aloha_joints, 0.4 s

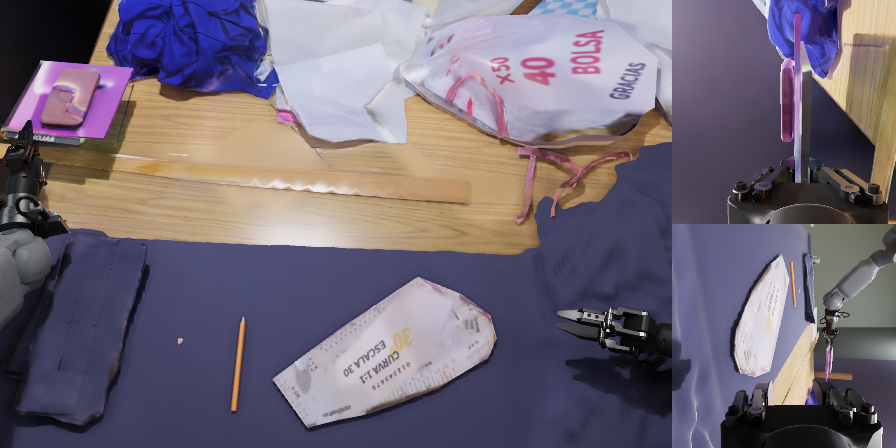R joints 82 32 -166 80 -55 46 80, 431 -314 128, 20 93 -30, 6 29 95, 49. L joints 130 38 -42 -68 -48 3 -43, 715 626 93, 96 26 -8, -7 -2 -100, 15. Camera 127 2 1003, 44 4 -90, 10 -99 0
[2.276, 0.671, -0.732, -1.180, -0.833, 0.057, -0.752, 0.16, 1.436, 0.557, -2.905, 1.404, -0.958, 0.811, 1.405, 0.55]

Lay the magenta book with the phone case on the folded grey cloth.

[2.154, 0.591, -0.641, -1.295, -0.717, 0.021, -0.788, 0.00, 1.436, 0.557, -2.905, 1.404, -0.958, 0.811, 1.405, 0.56]
